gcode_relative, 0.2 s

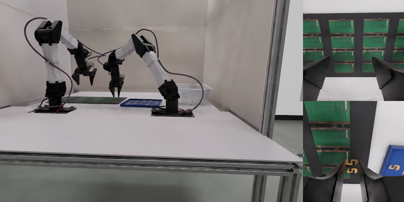R 297 61 41, 38 2 -93, 0 -100 -2, 27. L 334 289 118, 52 -1 -86, -2 -100 0, 94. Camera -890 -273 226, 98 8 -18, 8 -100 0

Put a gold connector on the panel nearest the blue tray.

T1 G91 G1 X0.3 Y1.3 Z-1.0 A0.0 B0.0 C0.0 S20.2
T2 G91 G1 X0.0 Y0.0 Z0.0 A0.0 B0.0 C0.0 S94.6
